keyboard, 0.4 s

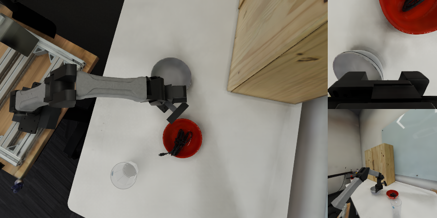R -36 840 199, 10 98 16, -68 19 -71, 28. Camera 916, 0 99 14, 100 0 0

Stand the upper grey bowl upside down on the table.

> d1 x1
